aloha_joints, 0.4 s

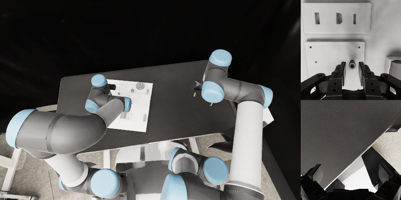R joints -205 -117 116 -89 -91 18, 323 -254 306, -2 0 -100, -68 -73 1, 85. L joints -195 -79 125 -135 -90 -2, 470 266 59, -1 1 -100, -22 -97 0, 21. Camera -118 43 1085, 51 -3 -86, -10 -99 -2
[-3.395, -1.379, 2.177, -2.357, -1.572, -0.028, 0.25, -3.572, -2.048, 2.033, -1.547, -1.582, 0.315, 1.00]

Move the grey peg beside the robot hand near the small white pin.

[-3.398, -1.386, 2.175, -2.355, -1.572, -0.030, 0.25, -3.572, -2.048, 2.033, -1.547, -1.582, 0.315, 1.00]
